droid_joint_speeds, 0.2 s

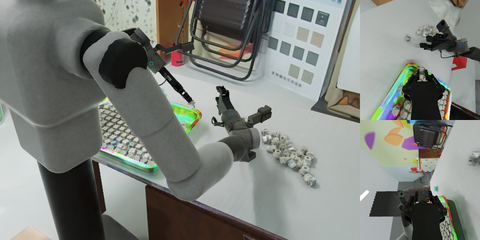R joints 18 22 -26 -62 103 40 23, 542 -80 144, 62 78 0, 0 0 -100, 35. L joints -32 24 37 -81 -41 56 -29, 479 -1 122, 20 -72 -66, -68 -59 44, 18. Camera -366 -699 777, 62 55 -56, 66 -75 0

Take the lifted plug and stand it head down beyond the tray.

[-0.01, -0.03, 0.00, -0.03, 0.00, -0.06, -0.04, 0.53, 0.15, -0.02, -0.29, 0.14, -0.46, -0.03, 0.05, 0.96]
